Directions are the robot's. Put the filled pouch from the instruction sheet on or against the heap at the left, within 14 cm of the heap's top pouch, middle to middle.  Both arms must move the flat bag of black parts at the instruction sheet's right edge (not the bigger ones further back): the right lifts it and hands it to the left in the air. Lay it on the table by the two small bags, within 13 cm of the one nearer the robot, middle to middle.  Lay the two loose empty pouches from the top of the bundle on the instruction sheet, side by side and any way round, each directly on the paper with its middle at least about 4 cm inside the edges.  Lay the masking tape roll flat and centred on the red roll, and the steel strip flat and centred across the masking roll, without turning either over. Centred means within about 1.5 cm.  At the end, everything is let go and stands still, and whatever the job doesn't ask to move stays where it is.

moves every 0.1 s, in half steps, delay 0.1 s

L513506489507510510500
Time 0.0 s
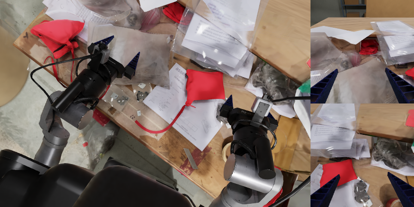C582 R571703282521560577596501473104e536696182 L473699328553525581584499446104e406694215

L528512479517518521500
L532520475519522524500
L533520472516522523500e451484522
L531520473517522525494e453484526
L534518474519522524494
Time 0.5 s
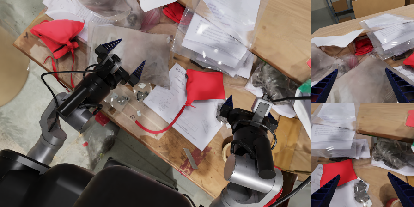C582 R571703282521560577596501473104e536696182 L479702323561524576572522435103e398692218

L534516474518522522494
L534516474518522522500
L535516476519522524500
L535516476519522524500
L532514475519522524495
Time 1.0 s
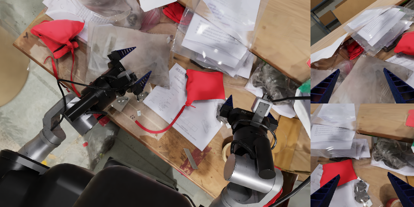C582 R571703282521560577596501473104e536696182 L488706316570526567551547428096e391689224

L532516475519522524495
L534516474519522524495
L532516475519522524500
L533516477519522524500
L531518478519522524500
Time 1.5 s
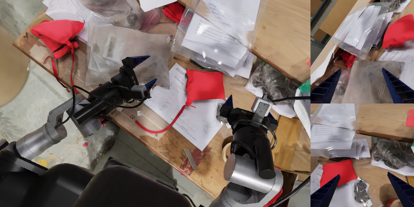C582 R571703282521560577596501473104e536696182 L496710310576531557524568431090e389687232

L530518476519524524495
L530518479519522524495
L530518479519522524495
L531518478519522524500
L535524476521524521493
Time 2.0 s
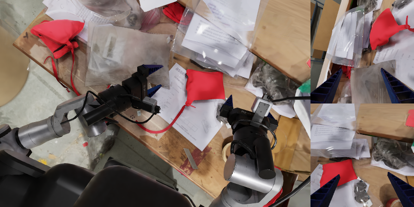C582 R571703282521560577596501473104e536696182 L503715304579539548495581442084e389685243

L541530470523526515494
L540536469521526514492
L541536470521526514495
L523520484513516509500
L518520487511514508495
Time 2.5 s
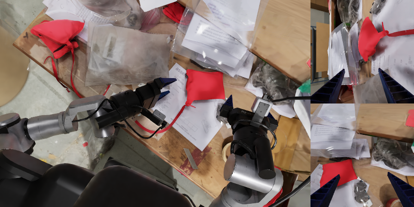C582 R571703282521560577596501473104e536696182 L513722297582542538473588462074e393684250

L521522485515516508495
L521524485515516508500
L513516491507510505500e508488530
L513510494506508504494e509486531
L513510494510510506494
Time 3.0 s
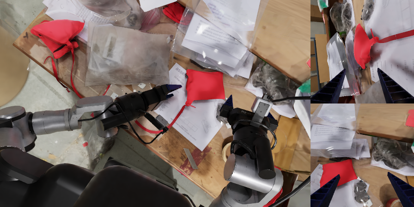C582 R571703282521560577596501473104e536696182 L517727294584543532464589474069e395683255

L513512489507508505500
L508510494506506504500
L510512493506506504500
L513508494506508504500
L512508492506508504500e511490521
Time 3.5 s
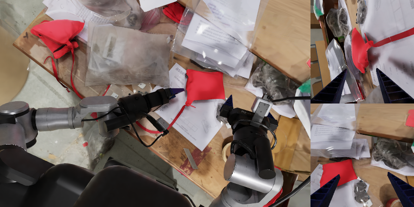C582 R571703282521560577596501473104e536696182 L520730292584545530459589482065e397683258

L507506496504504503500
L502504499
hold
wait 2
L521516507
L538528514
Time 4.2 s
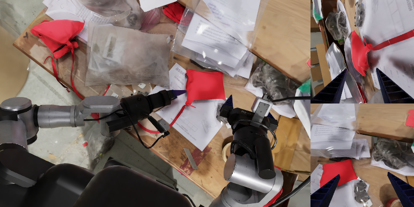C582 R571703282521560577596501473104e536696182 L522731292584546528457589485065e399682261

L542528512
L522516509
L519510506
L524508508
L525508505
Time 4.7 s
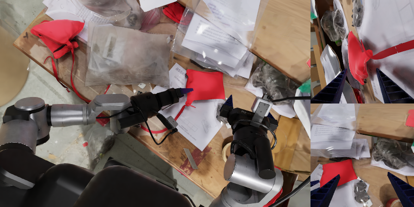C582 R571703282521560577596501473104e536696182 L529736294584546529457589484065e407685262

L521506505
L517506503
L515504504
L510504502
L510502502
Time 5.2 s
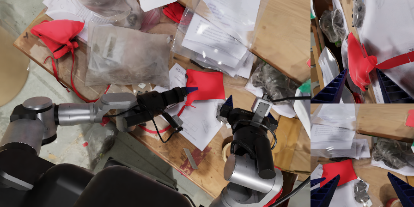C582 R571703282521560577596501473104e536696182 L533737296584546529457589484065e412685262

L514502502
L512502501
L506502499500502500460
L504500498500502500460
L502498499500502500460
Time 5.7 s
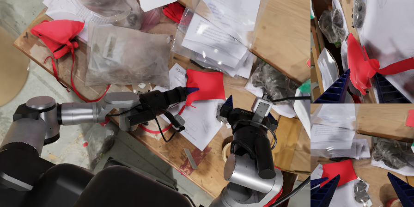C582 R571703282521560577596501473104e536696182 L535738296584546528457589484043e414686263

L501498502502500499466
L501498502502500499470
L501500497500500500470
L501500497500500500470
hold
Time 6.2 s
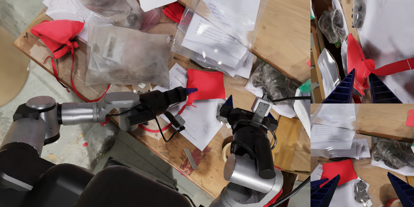C582 R571703282521560577596501473104e536696182 L535738296584546528457589485031e414685263

hold
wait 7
L494476492
L488450481
L458436479500490500490
L431432479500480500490
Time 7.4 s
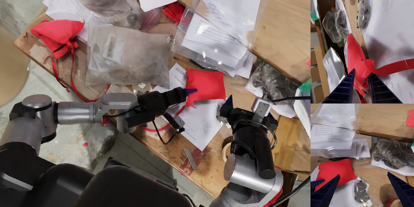C582 R571703282521560577596501473104e536696182 L533732294584546530457589484031e410685263

L424446487497478499490
L435456495499480498490
L434466502500480500490
L459480498499488498490
L458484510499480498490
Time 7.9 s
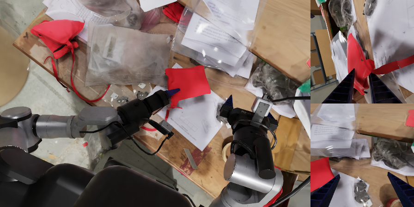C582 R571703282521560577596501473104e536696182 L516720292577546544460589477030e397685253

L442484518500466500490
L434486520497462499490
L435492522497464499490
L457496517500478500490
L459496516499478498490
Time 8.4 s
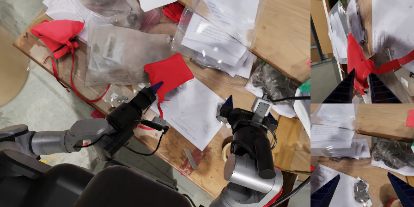C582 R571703282521560577596501473104e536696182 L502717297563545563468589468030e395689242

L442492527500470500490
L455498518498478501490
L456496520499476498490
L442494527499468498490
L455496518498478501490
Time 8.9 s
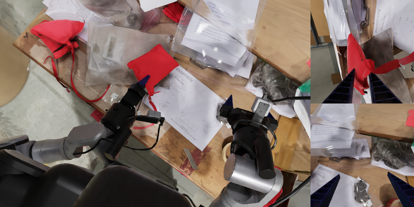C582 R571703282521560577596501473104e536696182 L489715303546545576477589461030e396691234

L458496519500478500490
L444494526500470500490
L456500520498476501490
L454498521500476500490
L442498527500470500490
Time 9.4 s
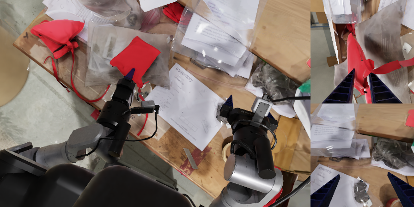C582 R571703282521560577596501473104e536696182 L477713309528545585486589457030e399693229

L456502520500478500490
L457502521500482500490
L443502529498478501490
L434500533500476500490
L436500532500478500490
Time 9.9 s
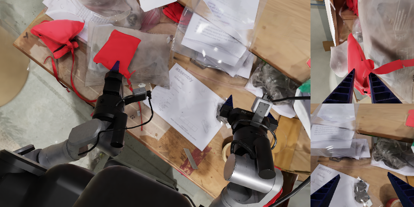C582 R571703282521560577596501473104e536696182 L463713316509545589496589455030e401694227

L431502532498478501490
L432502534500478500490
L458502523501486502490
L458504523499488503490
L446500531500482500490
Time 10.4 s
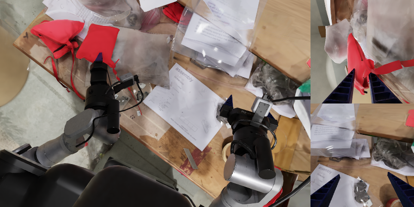C582 R571703282521560577596501473104e536696182 L449713323494546589504589454030e401694228

L431498537501478502490
L458500523500486500490
L458500523500486500490
L446502531500482500490
L434500538501478502490
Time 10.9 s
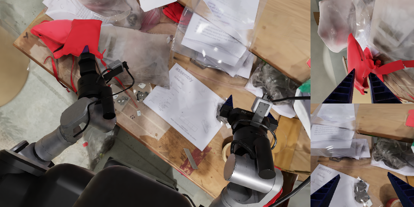C582 R571703282521560577596501473104e536696182 L435713330481546587511589455030e401693231

L458500523501486502490
L458500523500486500490
L445502532500482500490
L432500539503478501490
L456500524500486500490
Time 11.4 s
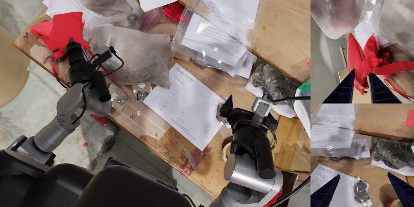C582 R571703282521560577596501473104e536696182 L422713337467546583518589458030e402693235

L463508521500492500490
L461514524500494500490
L458516523499494503490
L472510516
L482510513
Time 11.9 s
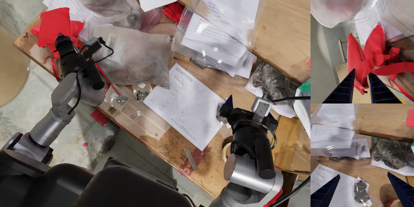C582 R571703282521560577596501473104e536696182 L412716342461546580521589459030e400692238

L484512513
L481514512
L484512508
L486510507
L487510506
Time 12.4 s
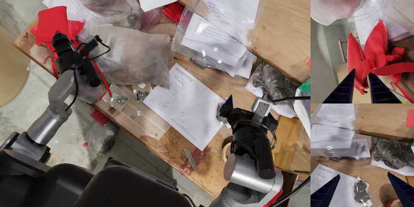C582 R571703282521560577596501473104e536696182 L408719345461546580521589459030e399691238

L486510507
L486510507
L490508503
L496506500
L497504499
